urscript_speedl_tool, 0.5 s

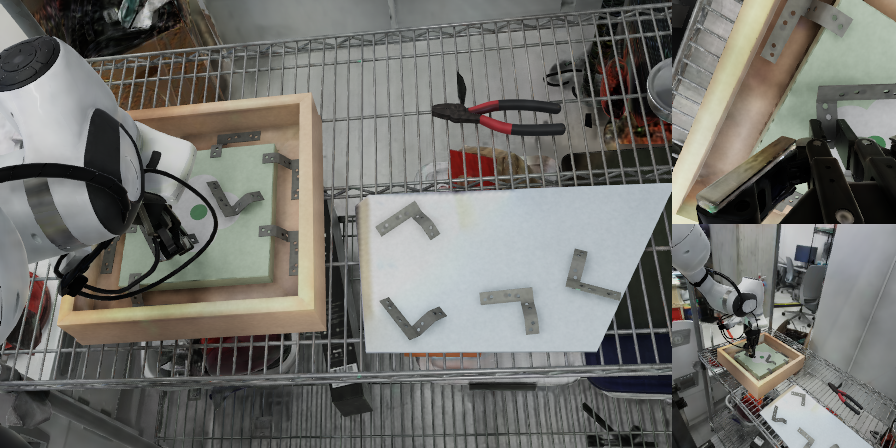R -322 776 395, 2 100 -1, -50 2 87, 15. Camera 866, -14 88 45, 99 16 0

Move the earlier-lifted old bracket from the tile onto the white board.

speedl(in_tool([-0.023, -0.013, -0.006, 0.00, 0.00, -0.04]), a=5)
rq_move(254)
